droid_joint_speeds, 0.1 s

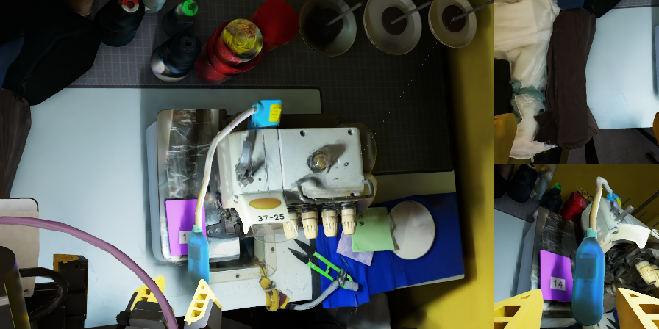R joints 67 78 47 -41 75 33, 241 3 189, 92 -30 -25, -9 -79 60, 46. L joints 13 77 97 -82 6 10, 278 205 301, 46 0 -89, 2 -100 1, 93. Camera 306 215 951, 10 -36 -93, -2 -93 36

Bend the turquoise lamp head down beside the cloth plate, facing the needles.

[-0.01, -0.02, -0.01, 0.02, 0.00, -0.02, 0.50, 0.00, 0.00, 0.00, 0.00, 0.00, 0.00, 0.00]
